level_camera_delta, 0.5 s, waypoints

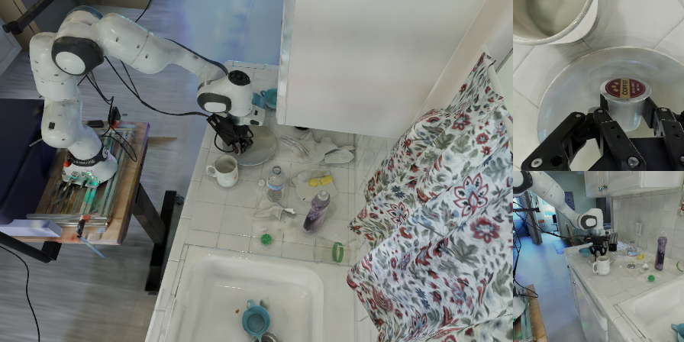R -65 1061 785, -2 100 -3, -59 1 81, 41. Camera 1308, 0 84 53, 100 0 0

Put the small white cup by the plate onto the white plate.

R499513504503501497460
